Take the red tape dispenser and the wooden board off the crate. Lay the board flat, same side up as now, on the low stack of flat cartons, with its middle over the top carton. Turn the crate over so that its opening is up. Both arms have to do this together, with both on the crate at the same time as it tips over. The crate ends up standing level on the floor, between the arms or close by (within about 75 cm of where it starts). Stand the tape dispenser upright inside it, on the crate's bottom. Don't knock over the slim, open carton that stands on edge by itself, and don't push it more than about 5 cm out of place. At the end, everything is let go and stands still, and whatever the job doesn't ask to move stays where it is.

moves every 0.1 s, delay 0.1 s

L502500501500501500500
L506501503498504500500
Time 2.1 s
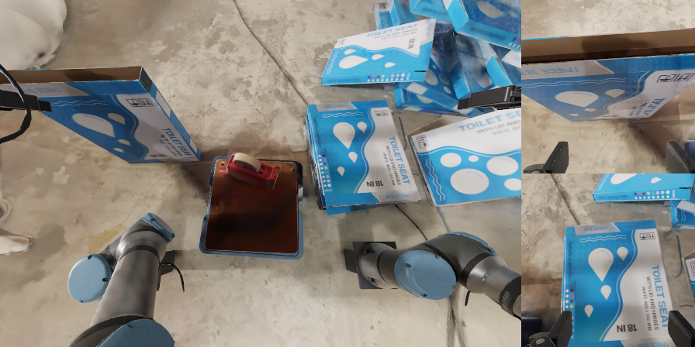C571 R623588321499587549600501500088 L371586317498587550600502500087

L513503507497508501500
L520505510494512502500
L528507514493516503500
L536508516492520504500
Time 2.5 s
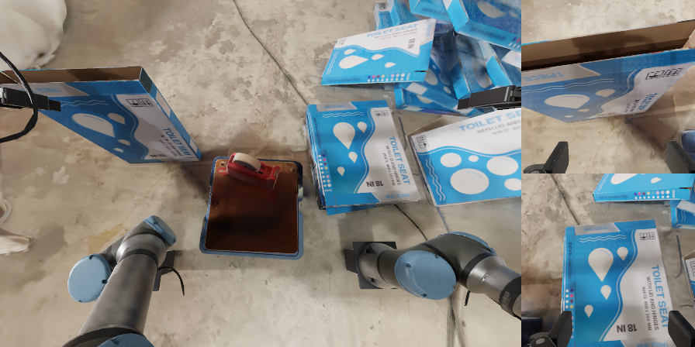C571 R623588321499587549600501500088 L376588319502589545599504489087

L544511518491524505500
L551513518490527506500
L559515519489529507500
L566517517489531508500
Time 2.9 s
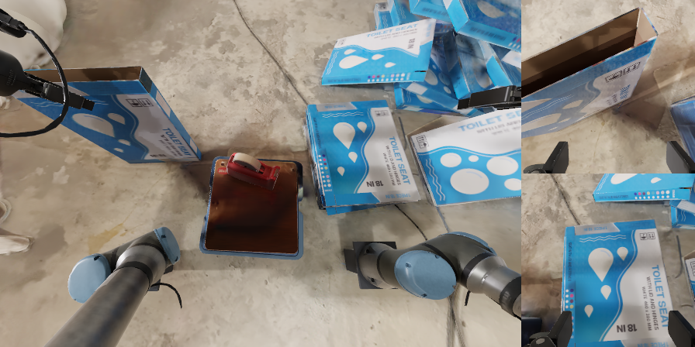C571 R623588321499587549600501500088 L393592326508594533591507459087

L574520514489533510500
L581522509489535511500
L587524504490536512500
L591525498491536512500
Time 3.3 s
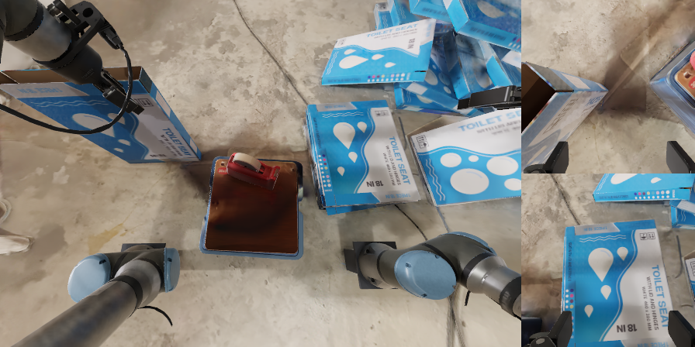C571 R623588321499587549600501500088 L424600331505599514560508421087

L594527491492536513500
L594528483493536513500
L593529476495535513500
L589528469496534513500
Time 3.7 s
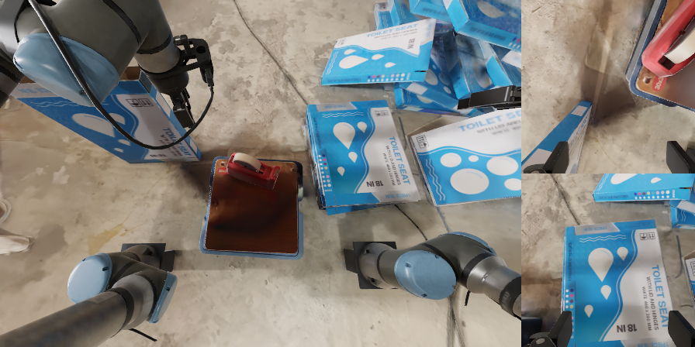C571 R623588321499587549600501500088 L459610326493600505517506402087

L584527464497532513500
L576526462498529512500
L567524461498526510500
L557521463499522509500
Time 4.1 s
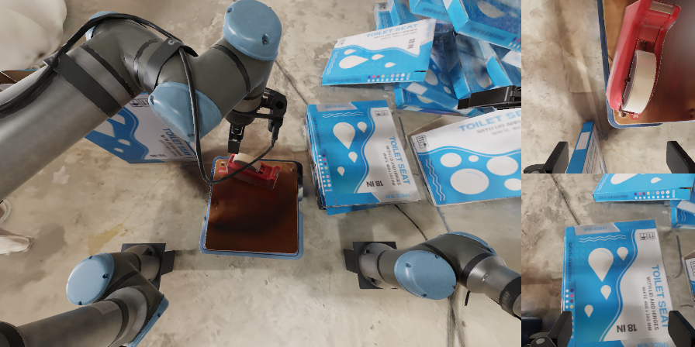C571 R623588321499587549600501500088 L487620313480598507479503402087

L546517467499518507500
L534513474500513505500
L520508484500508503500
L509503493500504502500
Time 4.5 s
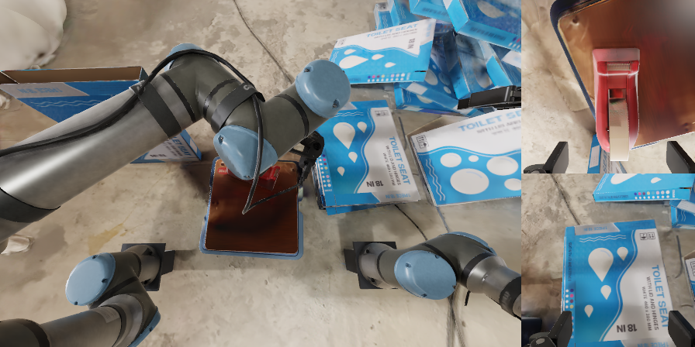C571 R623588321499587549600501500088 L500625304475596510462500407087

L502501499
hold
hold
hold
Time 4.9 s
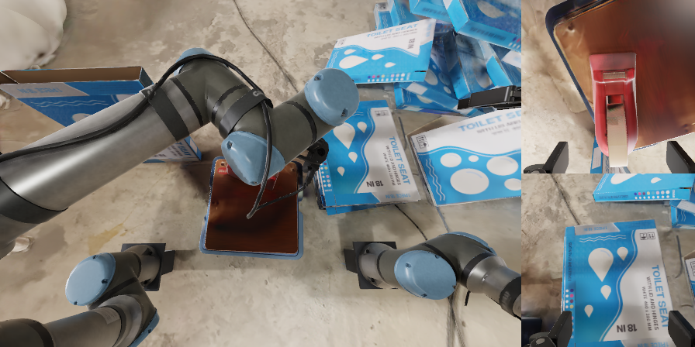C571 R623588321499587549600501500088 L502625303474596511460499408087

L497517503500499500500
L490553506500497500500
L480585507500495500500
L478579503500495500500
L487542501
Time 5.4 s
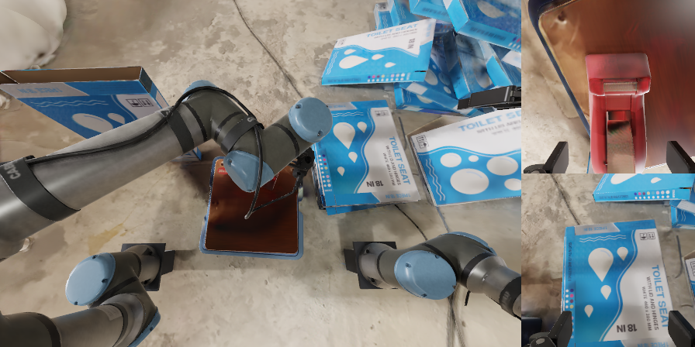C571 R623588321499587549600501500088 L496649305474596510464500407087

L496511500
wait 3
L500501500
L499502500
L499502500
L499503500
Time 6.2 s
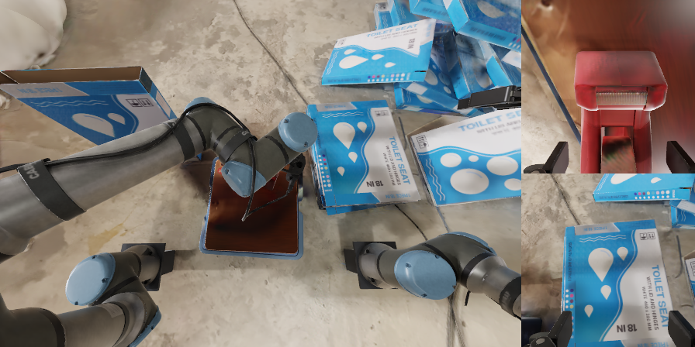C571 R623588321499587549600501500088 L495652305474596509465500406087

L499502501
L499503501
L499503500
L499503500
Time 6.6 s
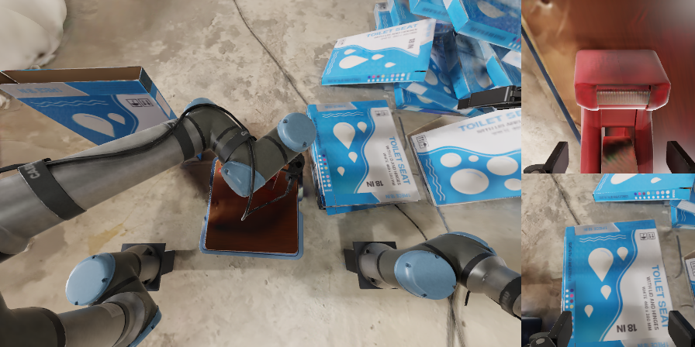C571 R623588321499587549600501500088 L495652305474596509465500406087

L499503500
L499503500
L499504500
L499503500
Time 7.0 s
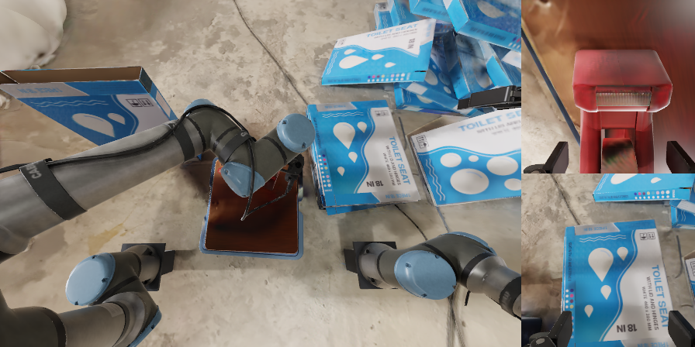C571 R623588321499587549600501500088 L495653305474596509465500406087

L499503500
L499503500
L499503500
L499503500
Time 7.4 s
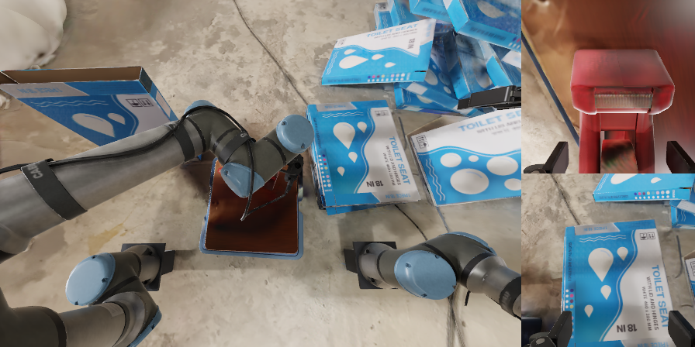C571 R623588321499587549600501500088 L494654305474596509465500406087

L499503500
L499504500
L499503500
L499503500
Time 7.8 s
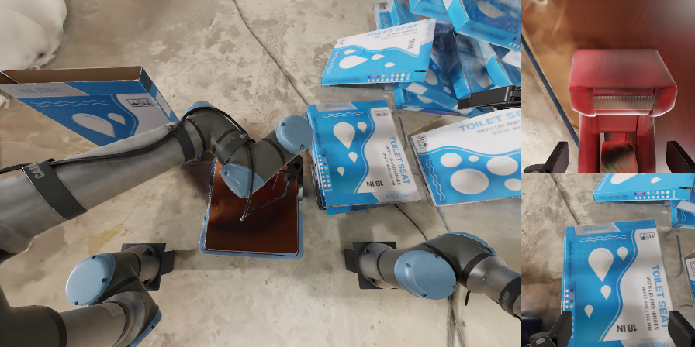C571 R623588321499587549600501500088 L494655305474596510465500406087

L500500500
hold
L500499499
hold
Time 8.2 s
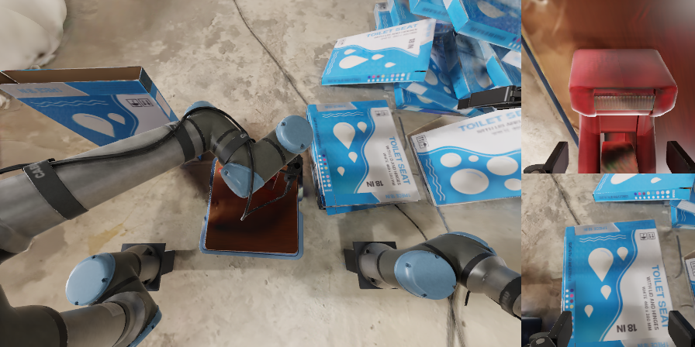C571 R623588321499587549600501500088 L494655305474596509465500406087

hold
L500500500500500500460
L500500500500500500460
L500500500500500500460
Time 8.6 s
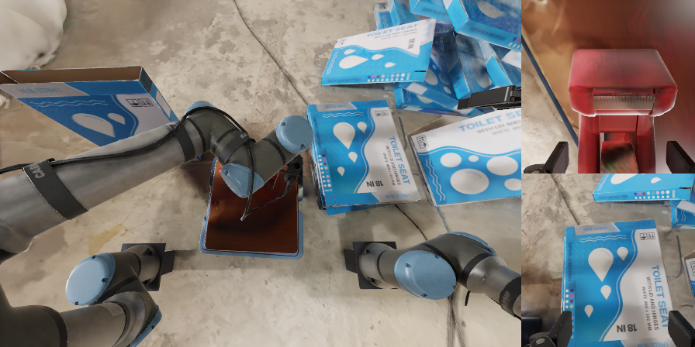C571 R623588321499587549600501500088 L494655305474596509465500406071

L500500500500500500460
L500500500500500500460
L500500500500500500460
L500500500500500500460
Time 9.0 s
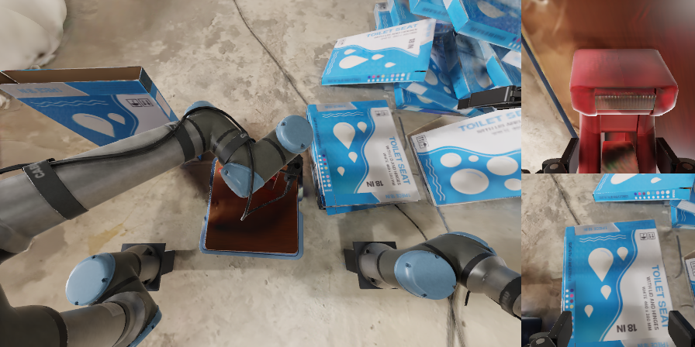C571 R623588321499587549600501500088 L494655305474596509465500406069

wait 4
L500490500
L500480500
L501471501
L501469501
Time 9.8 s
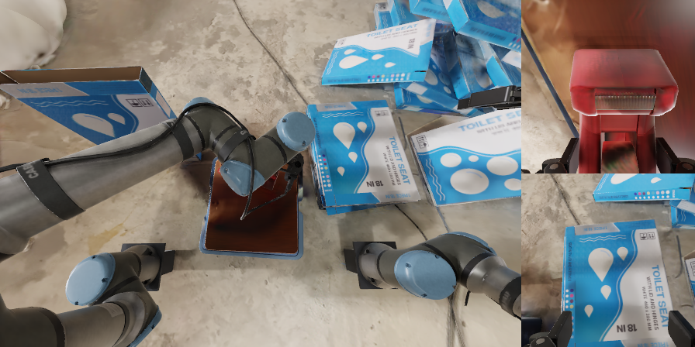C571 R623588321499587549600501500088 L494650305473596509465499406069

L500470492
L499470484
L499470477
L499470478
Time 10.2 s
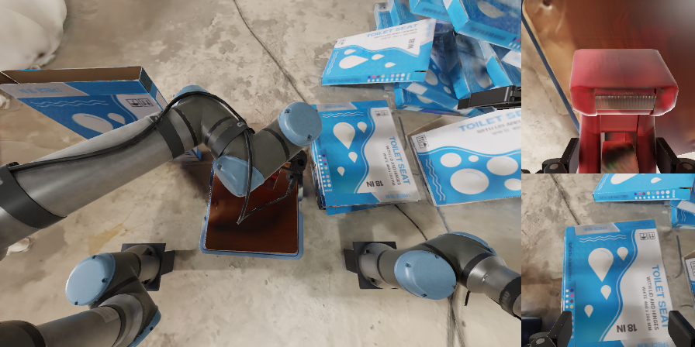C571 R623588321499587549600501500088 L494641301473596509465499406069

L500480486
L500490495
L501497501
L500498501
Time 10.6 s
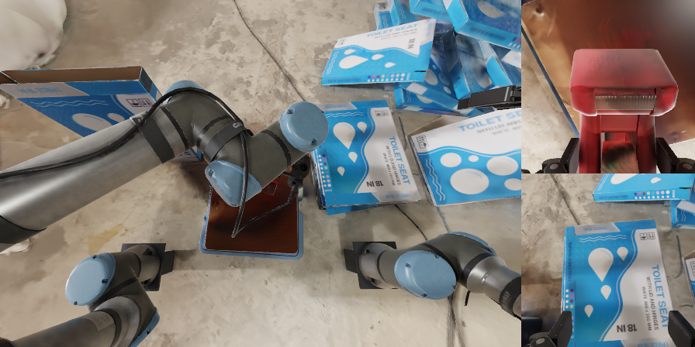C571 R623588321499587549600501500088 L494635296473596509465499406069

L501498501
L500498501
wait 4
L502501495
L508503480500499499490
L516507458500497498490
L521511434499495497490
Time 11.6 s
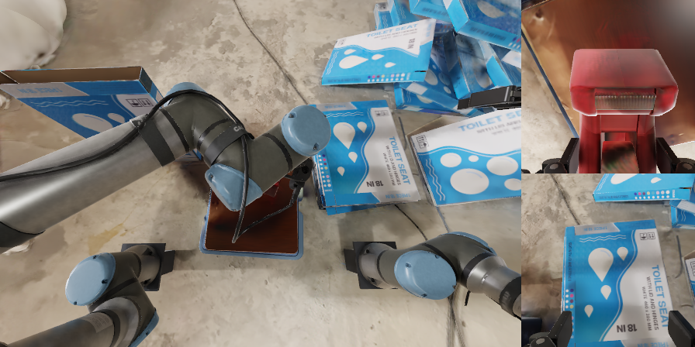C571 R623588321499587549600501500088 L495635293474596509466500406069

L522513415499494498490
L519515400499493498490
L513516389499492499490
L503518382499492499490
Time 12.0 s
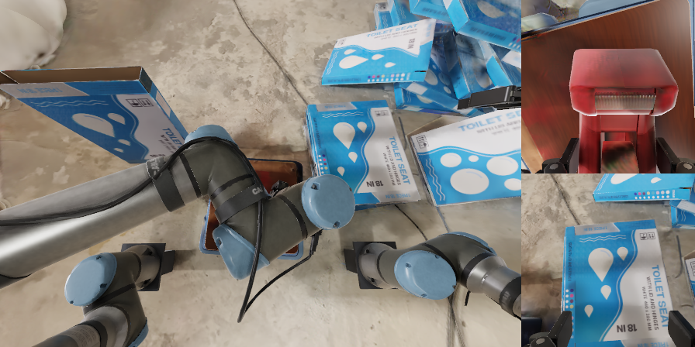C571 R623588321499587549600501500088 L504640256477597506475500403069

L493517380499491500490
L482517383499491501490
L473515391499491502490
L466514401500492503490
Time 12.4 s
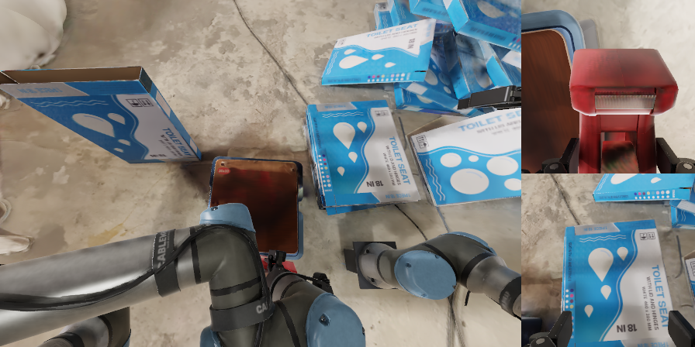C571 R623588321499587549600501500088 L500646214476597503486499401069

L464512415500493503490
L466510431501494503490
L471508450500496502490
L480505469500497502490
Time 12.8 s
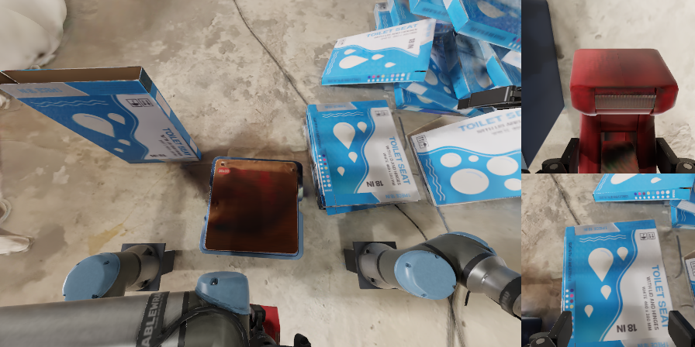C571 R623588321499587549600501500088 L488650187473596501494500400069

L490503487
L497501497
hold
hold
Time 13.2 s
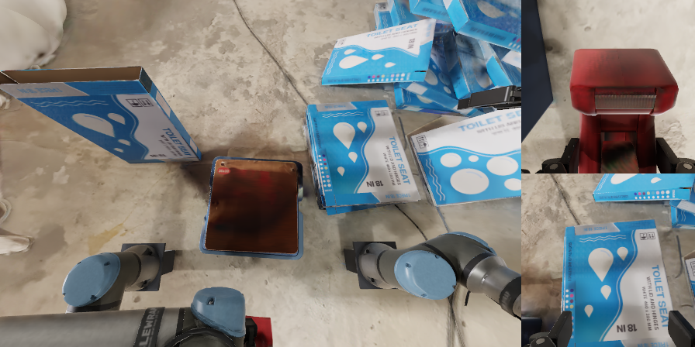C571 R623588321499587549600501500088 L486650184472596501495499400069

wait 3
L501507497
L507523492
L514546483
L517569475
L515586469
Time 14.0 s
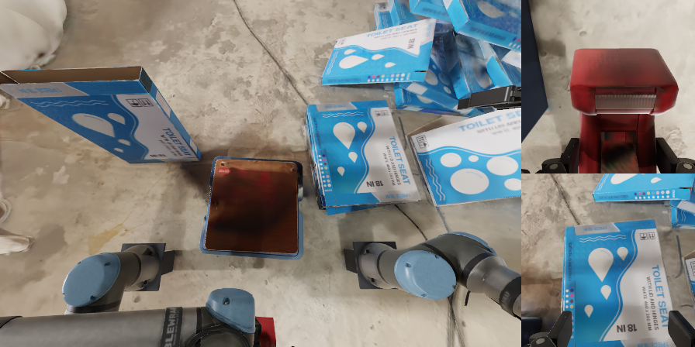C571 R623588321499587549600501500088 L490664179472596501495499400069

L508598466
L499602464
L489601466
L481593470
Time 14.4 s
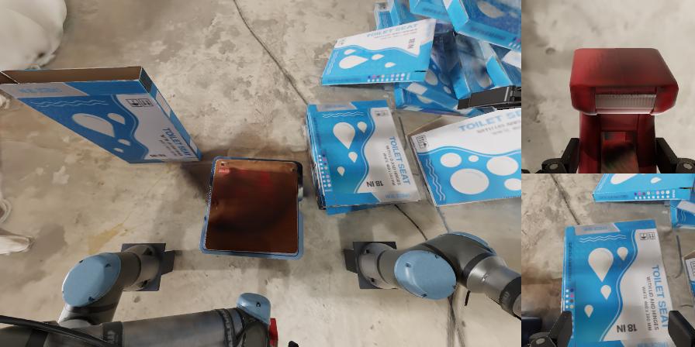C571 R623588321499587549600501500088 L491700166472596501495499400069

L477580476
L478561481
L485538489
L492517495
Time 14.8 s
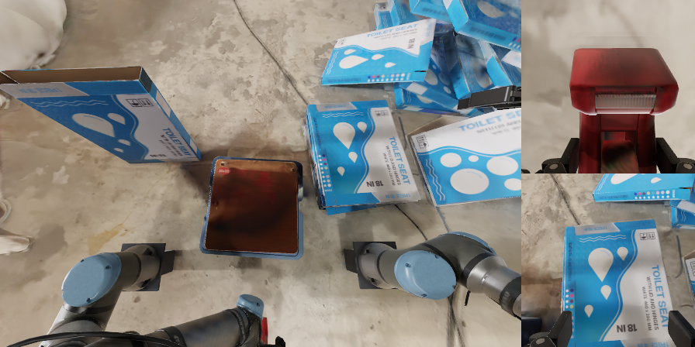C571 R623588321499587549600501500088 L484724159472596501495499400070

L497505499
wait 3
L499501500
L500502500501500499490
L500502500
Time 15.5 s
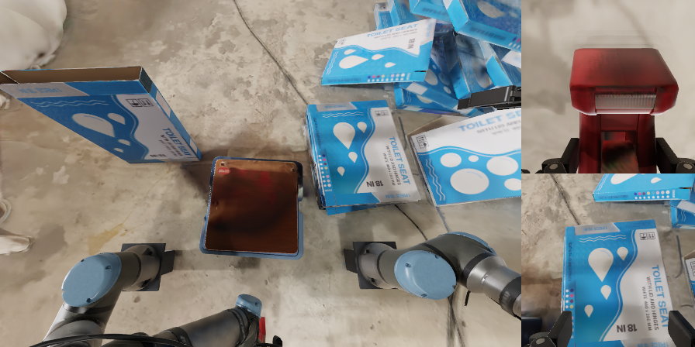C571 R623588321499587549600501500088 L484725159472596501495499400070

L500502500
L500502500
L500503500
L500503500
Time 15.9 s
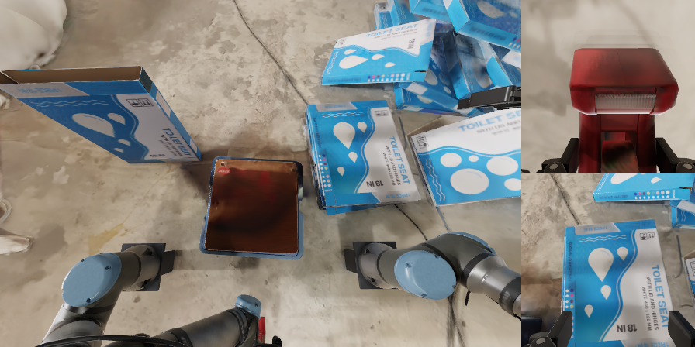C571 R623588321499587549600501500088 L484726159473596501495500400070

L500502500
L500502500
L500502500
L500503500
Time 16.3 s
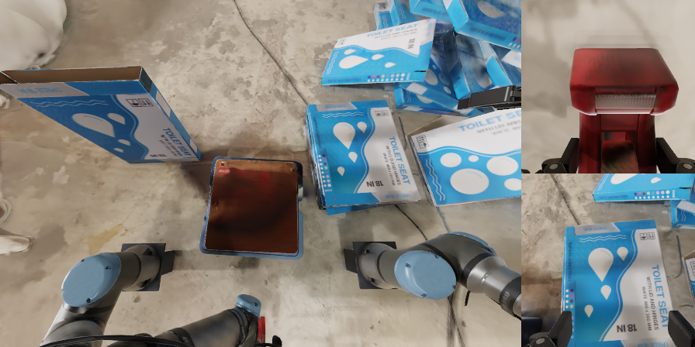C571 R623588321499587549600501500088 L483727159473596501495500400070

L500502500
L500502500
L500502500
L500502500
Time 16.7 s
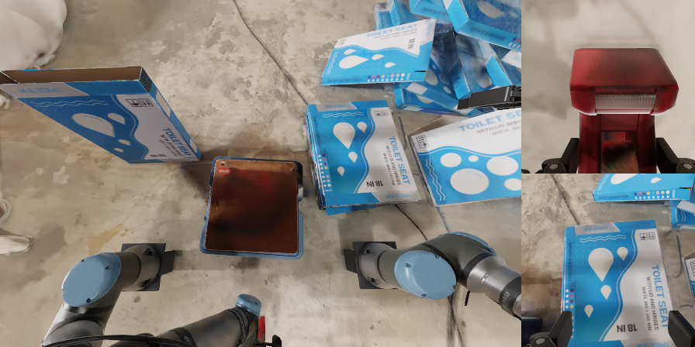C571 R623588321499587549600501500088 L483728159473596501495500400070

L500502500
L500502500
L500502500
L500502500
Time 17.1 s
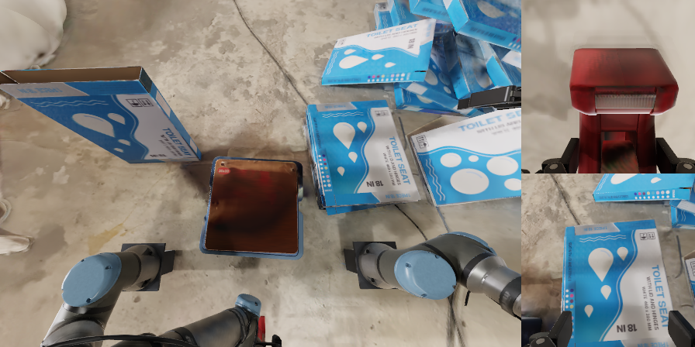C571 R623588321499587549600501500088 L483729159473596501495500400070

L500502500
L500503500
L500503500
L500500500
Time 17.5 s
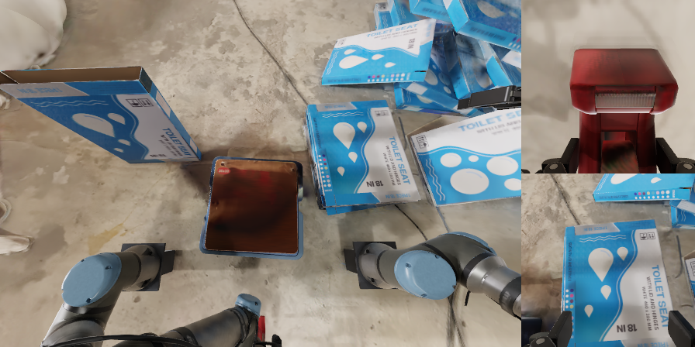C571 R623588321499587549600501500088 L483729159473596501495500400070

hold
hold
hold
hold
L501500500500500500518
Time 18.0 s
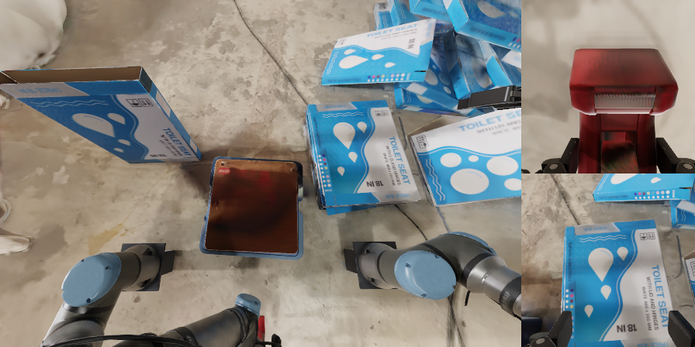C571 R623588321499587549600501500088 L483729159472596502495500400070

L501500500500500500518
L500500500500500500518
L500500500500500500514
hold
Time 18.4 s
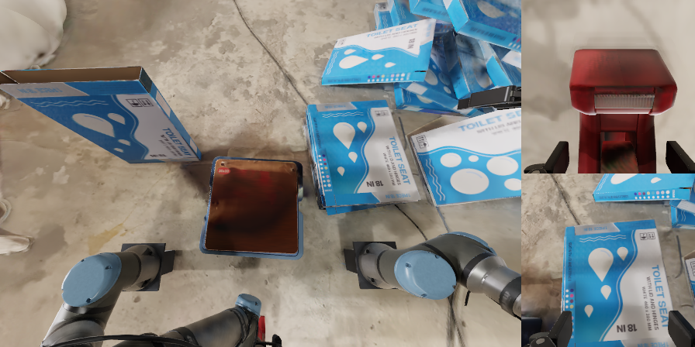C571 R623588321499587549600501500088 L484729159473596501495500400087

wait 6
L504483500
L509465500
L515451499
L516450499
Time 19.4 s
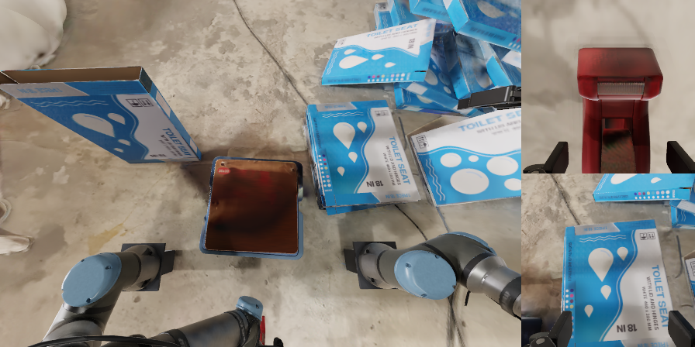C571 R623588321499587549600501500088 L485722159472596502495500400088

L516451499
L516450499
L511468500
L506486500
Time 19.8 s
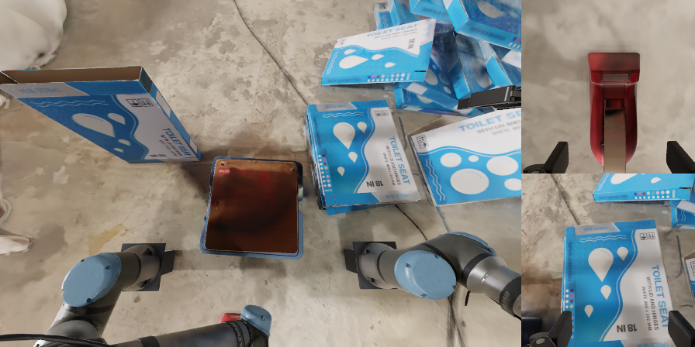C571 R623588321499587549600501500088 L490703158472596501495500400088

hold
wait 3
L496499502502500501500
L481497508507499502500
L461493517514497505500
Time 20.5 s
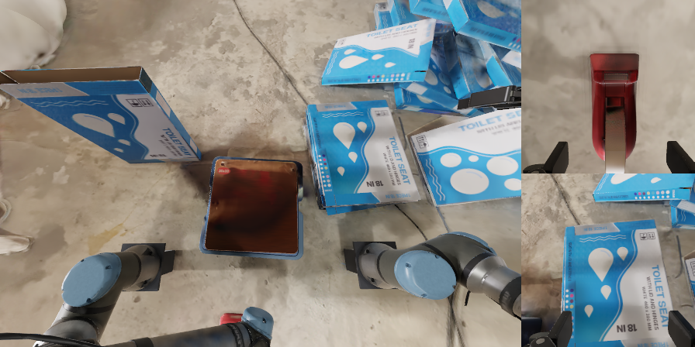C571 R623588321499587549600501500088 L489703159471596504496503400088

L442487528522496506500
L429480539529497506500
L422472548534499505500
L421463557538501502500
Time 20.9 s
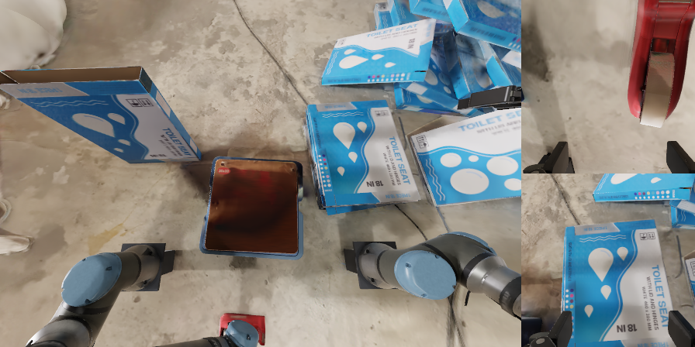C571 R623588321499587549600501500088 L464696172463587534498536407088

L426455562539504498500
L434449565540508494500
L446447562537511491500
L459447557534514489500
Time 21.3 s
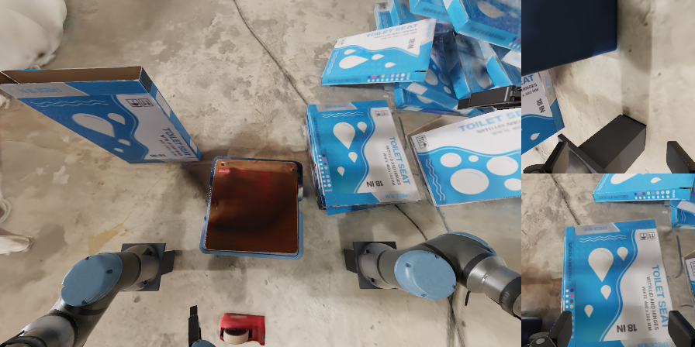C571 R623588321499587549600501500088 L442681192469564570494572431088

L471450550529516488500
L481456541525517488500
L489464531519516489500
L494474521513514492500
